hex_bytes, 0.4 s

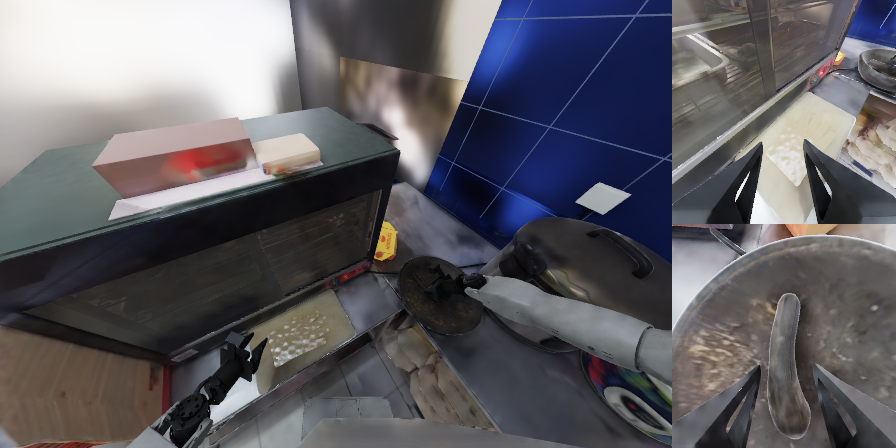R 421 812 374, -36 86 35, 78 8 62, 61. L -248 678 146, 30 50 81, 94 0 -34, 49. Base. Camera 892, 0 72 69, 100 0 0

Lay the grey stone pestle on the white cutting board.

8187D28B481180C7FAC53800800800800800800727800800800
